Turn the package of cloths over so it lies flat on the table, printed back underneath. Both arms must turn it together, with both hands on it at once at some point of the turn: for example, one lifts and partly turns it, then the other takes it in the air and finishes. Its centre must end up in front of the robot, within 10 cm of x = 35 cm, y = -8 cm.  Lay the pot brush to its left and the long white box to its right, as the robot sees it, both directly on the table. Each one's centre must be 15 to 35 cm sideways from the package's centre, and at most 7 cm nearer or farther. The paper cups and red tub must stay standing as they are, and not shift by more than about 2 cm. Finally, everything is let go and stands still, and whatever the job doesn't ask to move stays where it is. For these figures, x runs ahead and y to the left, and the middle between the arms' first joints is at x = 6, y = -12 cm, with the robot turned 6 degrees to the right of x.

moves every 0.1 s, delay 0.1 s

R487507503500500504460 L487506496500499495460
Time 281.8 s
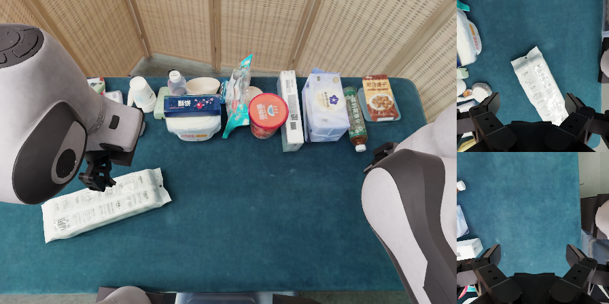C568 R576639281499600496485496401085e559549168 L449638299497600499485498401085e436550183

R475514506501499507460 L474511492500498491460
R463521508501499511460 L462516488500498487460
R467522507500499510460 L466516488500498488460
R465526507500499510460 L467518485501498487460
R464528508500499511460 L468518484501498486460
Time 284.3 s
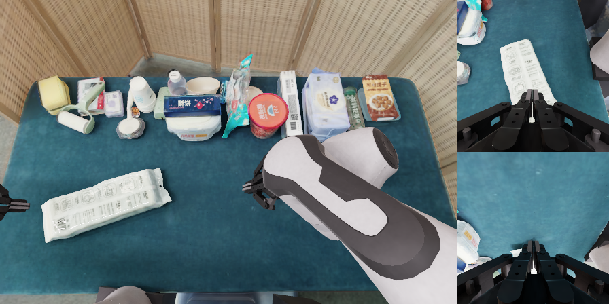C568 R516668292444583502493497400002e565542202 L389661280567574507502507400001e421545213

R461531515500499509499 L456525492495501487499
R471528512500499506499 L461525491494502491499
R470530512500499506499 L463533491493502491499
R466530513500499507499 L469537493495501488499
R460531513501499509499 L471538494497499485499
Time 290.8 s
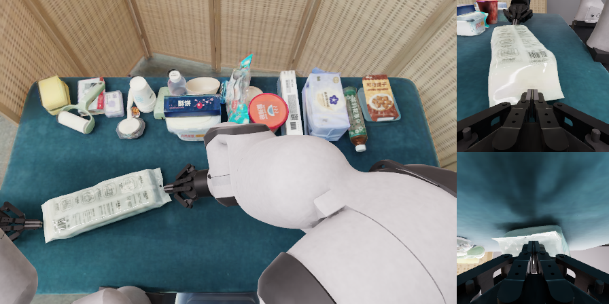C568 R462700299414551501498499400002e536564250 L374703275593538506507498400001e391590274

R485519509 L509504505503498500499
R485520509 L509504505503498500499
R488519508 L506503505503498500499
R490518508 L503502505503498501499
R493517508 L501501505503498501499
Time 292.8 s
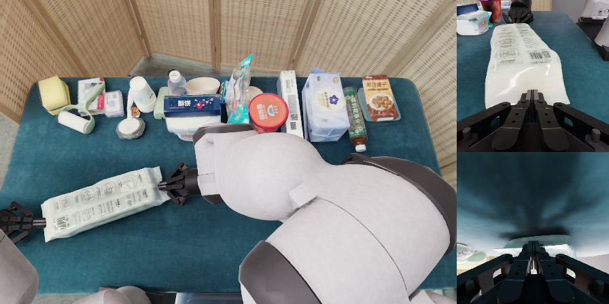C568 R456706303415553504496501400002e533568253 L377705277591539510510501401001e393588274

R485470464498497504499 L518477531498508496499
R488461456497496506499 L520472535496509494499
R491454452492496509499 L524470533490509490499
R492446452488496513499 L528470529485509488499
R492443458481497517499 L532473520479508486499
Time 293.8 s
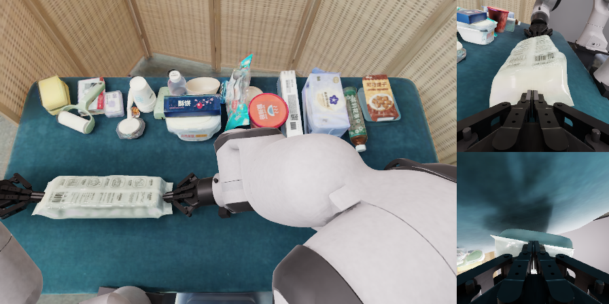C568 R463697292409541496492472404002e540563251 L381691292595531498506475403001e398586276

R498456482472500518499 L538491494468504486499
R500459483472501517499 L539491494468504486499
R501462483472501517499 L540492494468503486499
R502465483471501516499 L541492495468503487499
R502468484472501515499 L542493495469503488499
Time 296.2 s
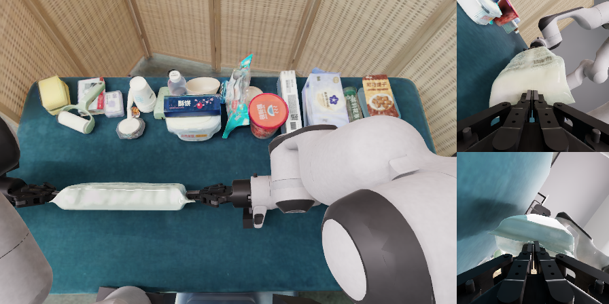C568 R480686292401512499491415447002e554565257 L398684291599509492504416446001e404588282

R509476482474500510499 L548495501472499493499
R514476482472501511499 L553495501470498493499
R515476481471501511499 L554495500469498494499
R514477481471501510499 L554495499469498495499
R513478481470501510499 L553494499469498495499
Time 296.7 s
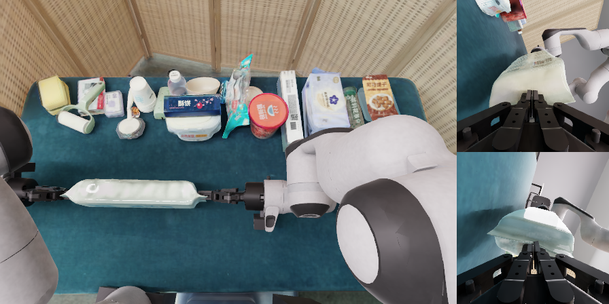C568 R489686292400507505492404473002e558565258 L407684292600505495503404472001e408588284

R513478480470501509499 L552494499469498496499
R513479479470500509499 L552494499469497496499
R513479479471499509499 L552495499469497497499
R513480479471498509499 L552496499469497498499
R512480480471498508499 L552497499469497499499
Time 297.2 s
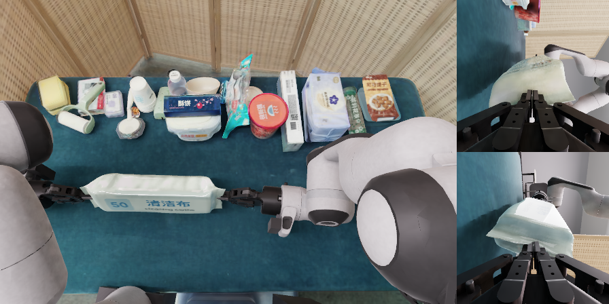C568 R500686292401506513495400508002e563565259 L418685292600502500502400507001e416587286

R512481480470498508499 L552498499469498500499
R511481479470499508499 L551498499469498500499
R510481478470498508499 L550499499469498501499
R509482477471498507499 L550500499470498501499
R508482478471498507499 L548501499470498502499
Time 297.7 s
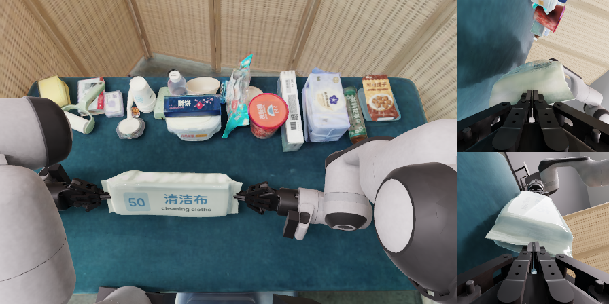C568 R511688293402509518499409542002e568565259 L430687293600506505503409541001e425584287

R507483478471498506499 L548502499470498502499
R505485478470498505499 L546502498470498503499
R504487478470498505499 L545503497470498503499
R502487479470498504499 L544503497470498503499
R501488480471498504499 L543503497470499504499
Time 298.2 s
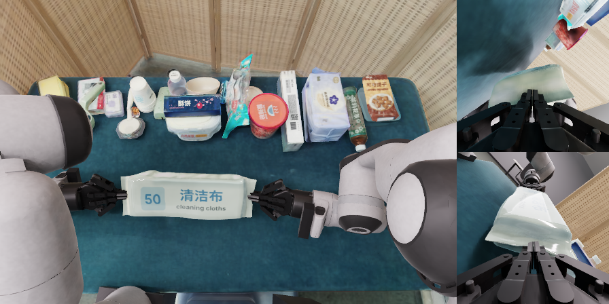C568 R521692293403515521505429570002e571565258 L439690294599514509504429570001e434580286

R500489480471498503499 L542503497470499504499
R499489481471498503499 L541503497471499504499
R497489483471497503499 L539504497471500504499
R495489484471497503499 L538504496471500505499
R493489486471496503499 L536504497471500505499
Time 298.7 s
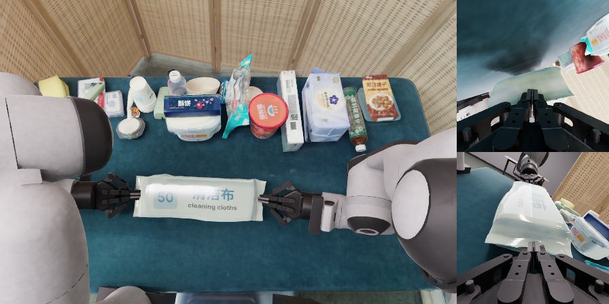C568 R529698292405525520509460591002e573565258 L447695294596526506505460592001e443575283

R491490487471496503499 L535505497471501505499
R489492487470496503499 L533505497471501505499
R487493487470495503499 L531506496471501505499
R484495487472495503499 L528506496474502505499
R482496487476494503499 L526506496477502504499
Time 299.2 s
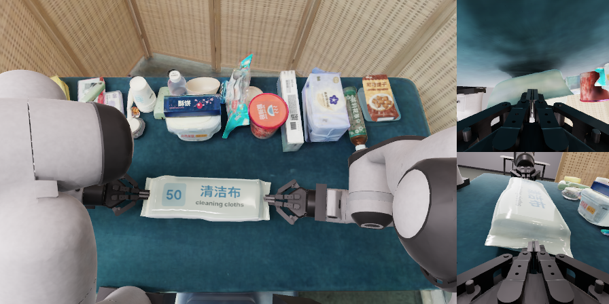C568 R533701292407533515512489599002e573565258 L450699295593536500504490599001e450574281

R480497487479494503499 L525504497481503502499
R478495486485494504499 L523501498486503500499
R478496485488493504499 L523501498489504499499
R477498484490493504499 L522503498491505499499
R477500483490493504499 L523504498492505500499
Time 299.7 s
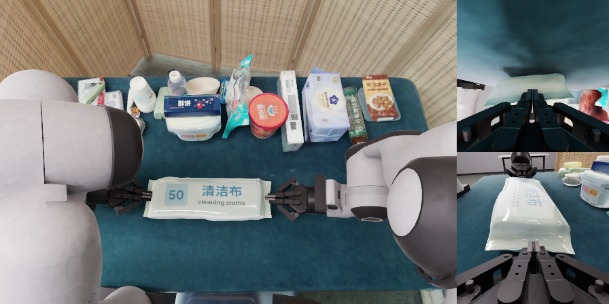C568 R534704293407536510513505599002e572566259 L451702294591541496502506600001e453574281

R477502483490493503499 L523506499492505500499
R478500483491493503499 L523505499492505499499
R478498484492493503499 L523503499493505498499
R478498484493493503499 L523503499494505498499
R478498484493493503499 L523503499494506498499
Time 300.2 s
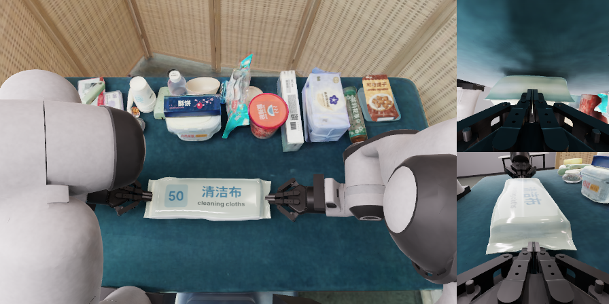C568 R533705293407536509513508599002e572567260 L451703294590543495502509600001e453574281

R478498484494493503499 L524503499495506498499
R478498483494493503499 L524502499495506497499
R478498483494493503499 L524502499495506497499
R478498483494493503499 L524502499495506497499
R478498483494493503499 L524502499495506497499
R489497483495493503499 L513503500495506497499
R500496482496493503499 L502503500496506497499
R511494481496493503499 L491503501497506497499
R521493481497494503499 L480504501498505497499
R525487485500493501540 L474499502500509498540
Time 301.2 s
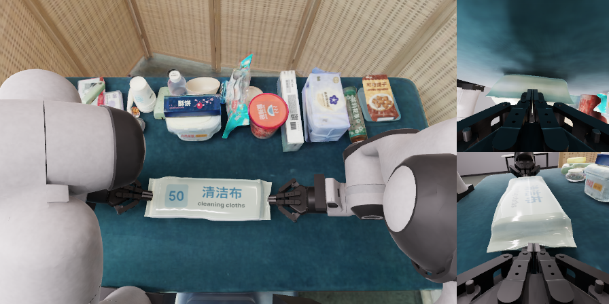C568 R535705292407537506510509599002e572567260 L450703295590543495502509600001e453574281

R527480489503492499540 L470494503502512500540
R520470494507489495540 L475484506505518503540
R513460497511485492540 L481474510507523506540
R507451499513483489540 L488465513510526508540
R503446499515482486532 L493458516511528509540
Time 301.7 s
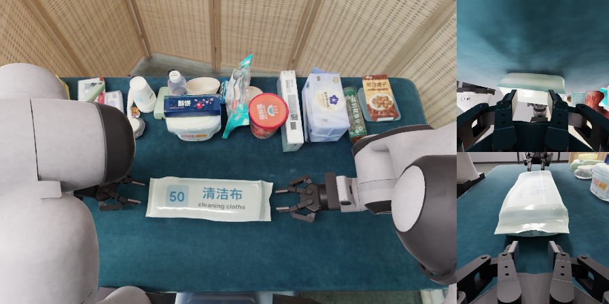C568 R543703292410543499500501600046e573564257 L443699297588545487514502599047e450572280

R501445498516482485520 L495456516513528510532
R501447493515482485508 L494457516513527511519
R502451489514483485500 L492461517513527511507
R504455488514484484500 L490464518513526511500
R505460488513485484500 L489469521513526511500
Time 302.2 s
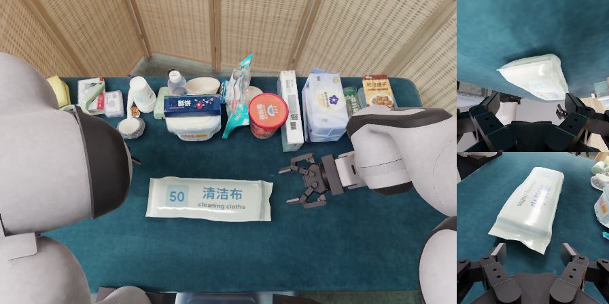C568 R544689299421561492475480595072e568553242 L442685303576558470543490590085e454561268

R505464489513485484500 L488473523514527511500
R505469490513485484500 L487478525514527511500
R505473492513484484500 L486482527513527512500
R506478493514484484500 L485487530513526512500
R507482495514484484500 L484490533513526512500
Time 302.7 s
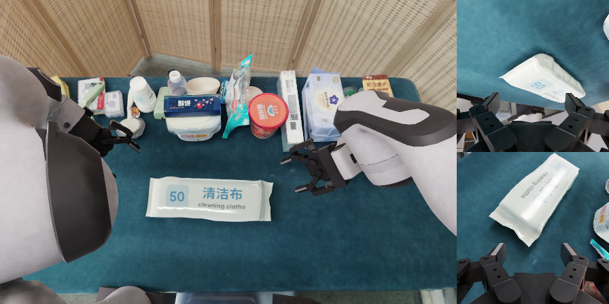C568 R546680304437577492452469582072e566546228 L440677311559572462568481571085e454555259

R508487496514484484500 L483495535513527512500
R509490497515483484500 L482498537513527513500
R510495498515483484500 L483502539513527513500
R511498499515483484500 L483504541513527513500
R512500500515483484500 L482506541512527514500
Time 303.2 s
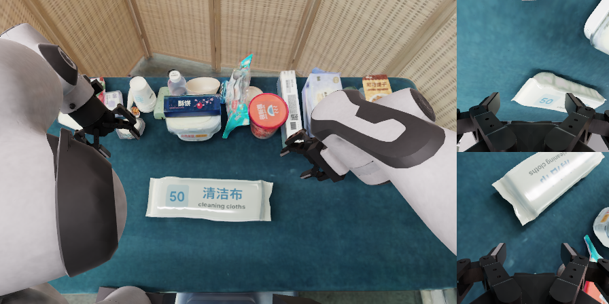C568 R548678311455589498430466563072e565545223 L437676323540584464587478544085e456555258

R512501501515483484500 L481507542512527514500
R512502503515483484500 L480508543511527515500
R513504504515483484500 L480509543511527516500
R513506505514483483500 L480510544511526516500
R514508506514483483500 L481510545511526516500
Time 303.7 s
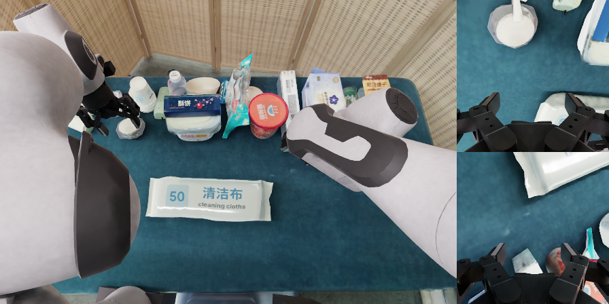C568 R552679320475596513412472537072e563545224 L433679338519595474598483511085e459556260

R513510507513483483500 L481509545511526516500
R512511506512484485500 L482508542510525515500
R511510502509488488500 L485506535508520513500
R511509502509489488500 L488503525504514510500
R511508503509489488500 L491501517501509508500
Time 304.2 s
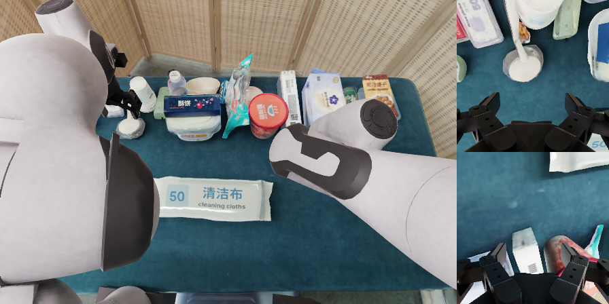C568 R554682326487596526403482518072e561546227 L429681349505599485599493487085e462558261

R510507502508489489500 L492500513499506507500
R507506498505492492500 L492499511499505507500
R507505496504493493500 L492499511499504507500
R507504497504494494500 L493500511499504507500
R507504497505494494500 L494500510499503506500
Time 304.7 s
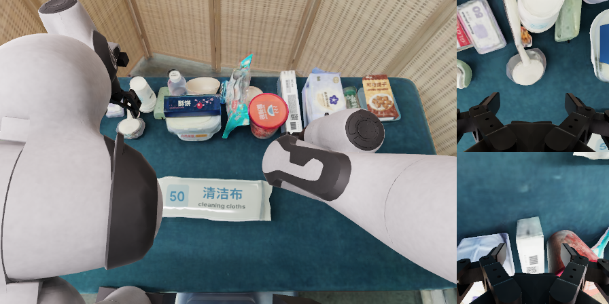C568 R556684330494594534401492506072e559548231 L428681350502599485598496483085e463559262

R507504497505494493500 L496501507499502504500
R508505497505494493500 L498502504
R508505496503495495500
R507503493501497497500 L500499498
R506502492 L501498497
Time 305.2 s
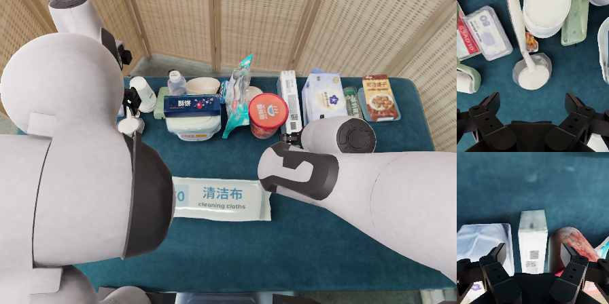C568 R557685333498591541400499499072e558549235 L427682353496599485598501480085e465561264

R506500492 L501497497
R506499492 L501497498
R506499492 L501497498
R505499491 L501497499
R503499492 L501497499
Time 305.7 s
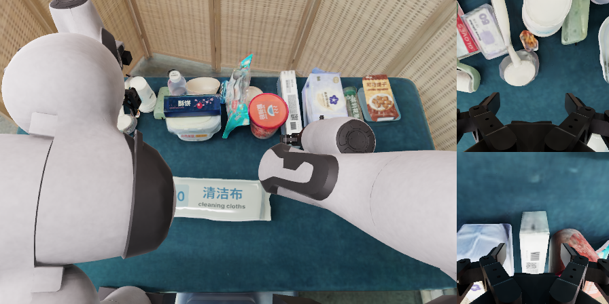C568 R558685332499591540400500497072e559549235 L427682352496599484598501480085e465562264

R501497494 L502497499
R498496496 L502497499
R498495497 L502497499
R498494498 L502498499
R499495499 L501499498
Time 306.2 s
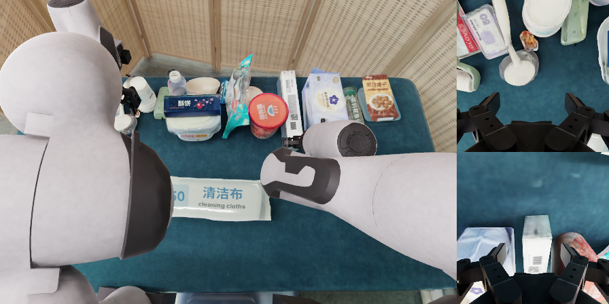C568 R559686331499592540400500498072e559549235 L427682353497599484598500481085e465561264

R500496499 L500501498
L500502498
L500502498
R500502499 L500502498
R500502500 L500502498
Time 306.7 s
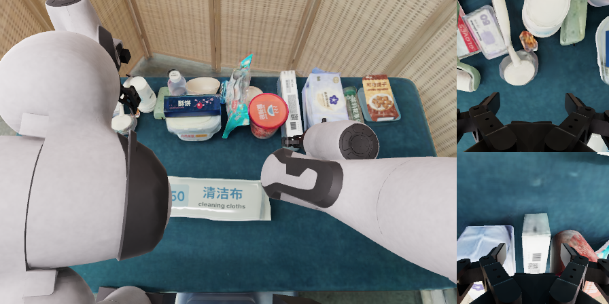C568 R558684330499591541400500498072e559548233 L427681353497599484598500481085e464561264

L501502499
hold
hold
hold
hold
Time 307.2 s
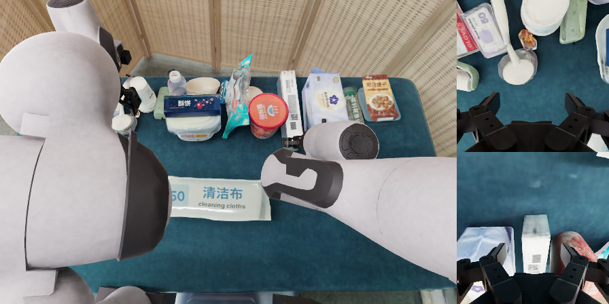C568 R558685330499592540400500498072e559549233 L427682352497599484598500481085e464561264

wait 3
R499507504 L488507506501502501500
R498513505 L476515511501504500500
R497519508 L475530511500505500500
R497525510 L477541510499505500500
R498524511 L485539510499504501500
R499528515 L492541511499503501500
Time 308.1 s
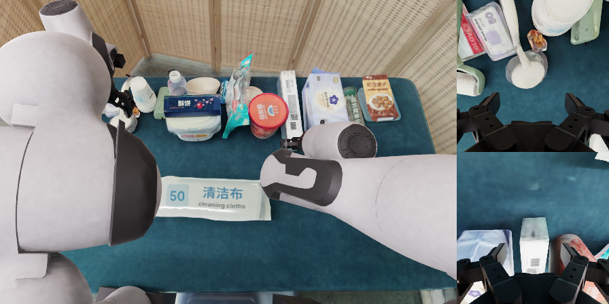C568 R558687330498592539400499498072e560549235 L422687353498599485598499479085e461562267

R499530517 L498539512
R499530518 L499537513
R499526516 L498530512
R499524515 L496527512
R499521515 L496524512
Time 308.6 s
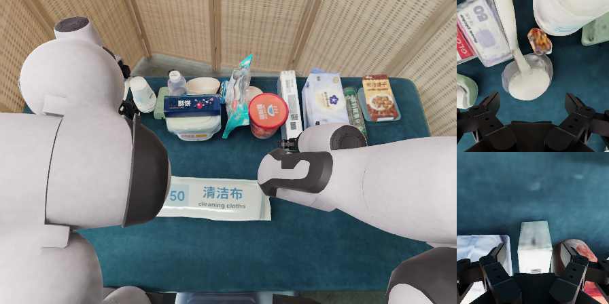C568 R558694332499592539400499498072e560553243 L421697352496599484598500478085e462567272

R499519514 L496522512
R499518513 L496521511
R498517512 L496521511
R498517512 L496521511
R498517512 L497522511
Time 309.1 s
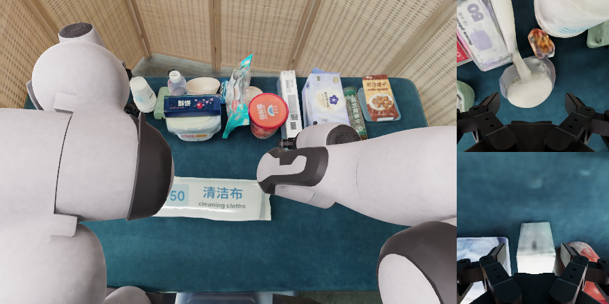C568 R558698334499592539400499498072e561556247 L421701353496599484598500478085e463570275

R498516511 L497520511
R499514510 L497517510
R499512509 L496515510
R499510508 L496513510
R498509508 L496512511
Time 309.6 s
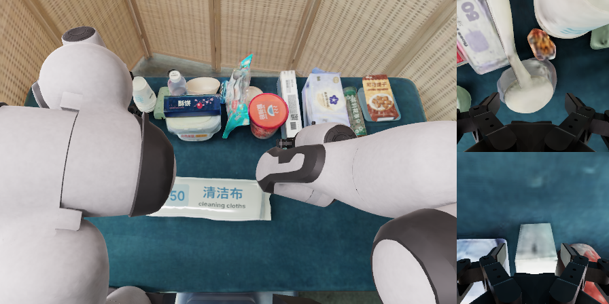C568 R558700335499592539400499498072e561558250 L421704353496599484598500478085e463571276

R498508507 L497511511
R498508506 L497511510
R500507504 L496511508
R501504503 L496510505
L497507502
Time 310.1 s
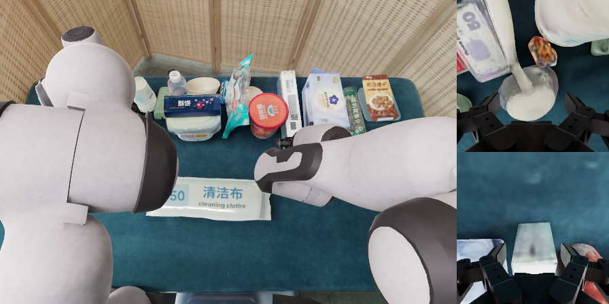C568 R557702337499592540400499498072e561560252 L421705355497599485597499477085e463573277

R501498500 L498503500
R500497499 L500498499
R500497498 L501495498
R500497498 L501494497
R500497498 L502495497
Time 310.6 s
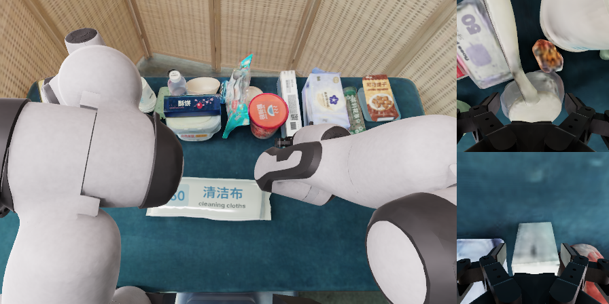C568 R557703338499591540400500498072e562561253 L420708356496599485597500476085e464576279

R500497498 L503496497
R500497498 L504497497
R500497498 L504497498
R500497498 L504497498
R500497498 L503497498
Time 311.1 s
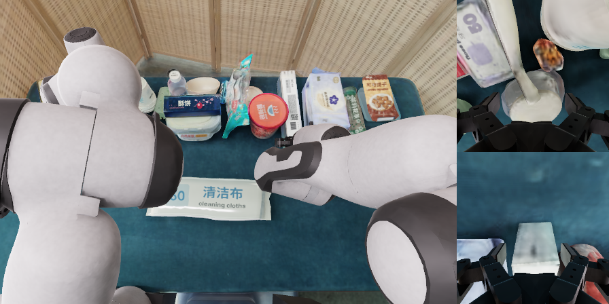C568 R557703338499591540400500498072e562560253 L420707356496599484597500476085e464576279

R500497498 L501498497
R500497498 L500499497
R500498498 L499500496
R500499497 L499501496
R500500496 L499501497
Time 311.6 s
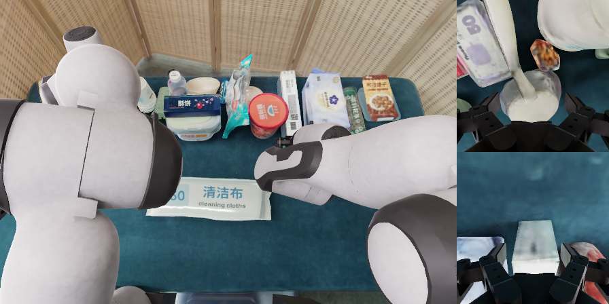C568 R557702338499591541400500498072e562560253 L421706356497599484597499476085e464575279

R500500496
R500500497
hold
hold
hold
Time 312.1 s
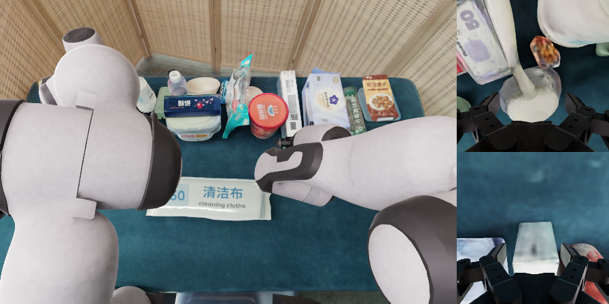C568 R557702337499591541400500498072e562560253 L421706355497599484597499477085e464575278

hold
hold
hold
hold
hold
R499500501500500500460 L500500500500500501460
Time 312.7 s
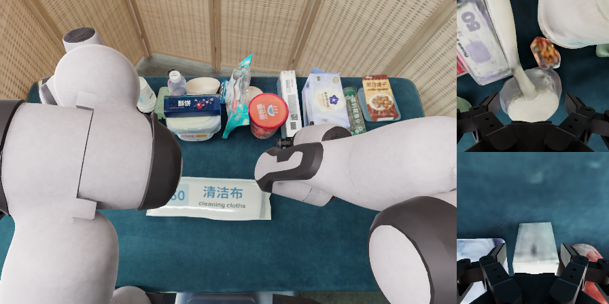C568 R557702337499592540400500498072e562560253 L420706355497599485597499477085e464575278

R499500501501500500460 L500500500500500501460
R500500501501500500460 L500500500500500501460
R500500501501500500460 L499500500500500501460
R500501500500500499460 L499500500500500500460
R500501500500500499460 L499502499499500500460
